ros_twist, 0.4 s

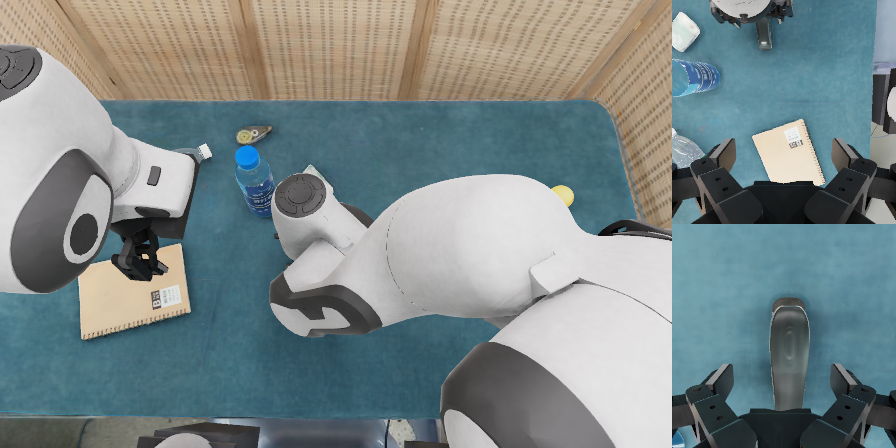R 393 63 41, 1 1 -100, -100 -8 -1, 85. L 337 243 314, 0 -1 -100, -100 0 0, 85. Camera 147 -10 879, 37 4 -93, 8 -100 0

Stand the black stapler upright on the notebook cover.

right_twist: {linear: {x: -0.004, y: -0.147, z: 0.197}, angular: {x: 0.00, y: 0.01, z: 0.00}}
right_gripper: {position: 0.085}
left_twist: {linear: {x: 0.056, y: -0.193, z: -0.159}, angular: {x: 0.03, y: -0.02, z: 0.09}}
left_gripper: {position: 0.085}
